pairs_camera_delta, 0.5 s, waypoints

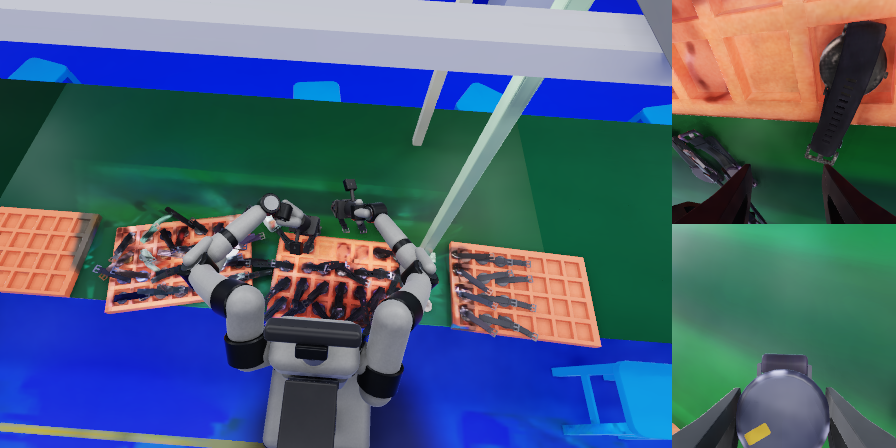R 6 -65 1405, -52 -11 85, 86 -10 51, 43. L -80 30 1321, 35 34 87, -90 -12 41, 37. Camera 1303, 2 -46 -89

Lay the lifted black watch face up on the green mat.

R: position x=+2 y=-2 z=+33 rotation rx=+5.4 ry=+12.1 rz=-6.2 grip=-11 | L: position x=-3 y=+1 z=+26 rotation rx=+2.0 ry=-8.9 rz=+10.0 grip=+1
